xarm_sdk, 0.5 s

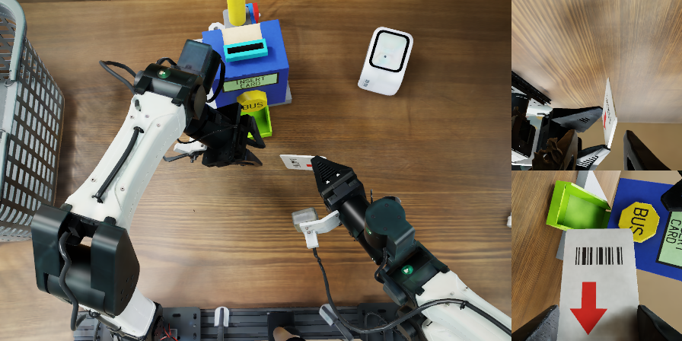R 269 -80 152, 82 48 -32, 18 30 93, 53. L 293 38 182, -14 -63 -76, 98 -18 -4, 30. Camera 44 41 903, 29 0 -96, -2 -100 0
right.set_servo_cartesian([269.2, -80.0, 152.2, 108.7, 9.3, 123.3])
right.set_gripper_position(432)
left.set_servo_cartesian([292.5, 37.5, 181.6, -176.9, 40.2, 81.9])
left.set_gripper_position(246)

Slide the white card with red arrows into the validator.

right.set_servo_cartesian([262.2, -62.9, 154.8, 109.1, 14.1, 127.6])
right.set_gripper_position(98)
left.set_servo_cartesian([292.5, 37.4, 181.9, -176.9, 40.2, 81.9])
